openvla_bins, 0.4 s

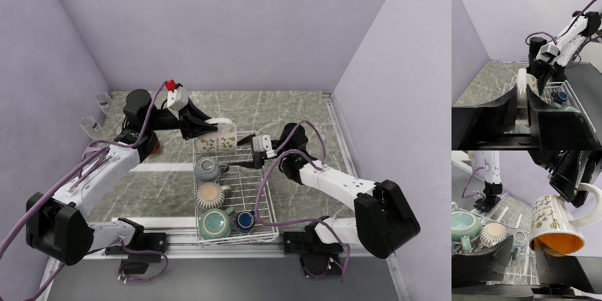R 16 16 694, -99 12 -9, -13 -99 5, 47. L -35 -75 627, 100 -7 1, 6 86 -51, 17. Camera 854, 1 -51 -86

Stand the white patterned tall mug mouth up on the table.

128 128 128 127 129 129 7 128 128 128 128 128 128 0
